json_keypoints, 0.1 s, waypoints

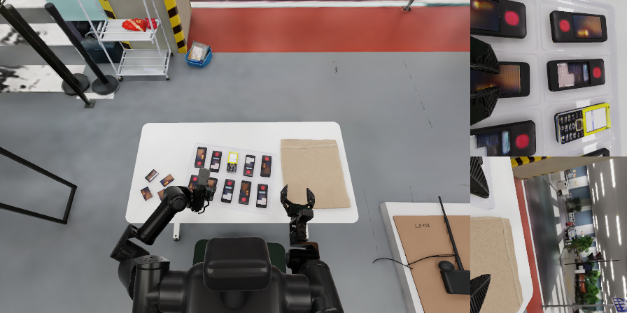R 436 -279 140, 99 -10 -12, -11 -99 -12, 95. L 443 152 29, 50 -10 -86, -19 -98 0, 18. Camera 66 -10 1243, 42 3 -91, 3 -100 -2
{"right": {"points": [317.4, -267.3, 154.0, 442.5, -222.7, 146.7, 429.4, -335.7, 132.8]}, "left": {"points": [383.1, 163.8, 132.3, 439.3, 133.5, 29.0, 446.4, 171.2, 28.9]}}

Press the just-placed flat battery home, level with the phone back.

{"left": {"points": [382.0, 164.3, 129.9, 438.0, 134.4, 26.4, 445.1, 171.9, 26.4]}}
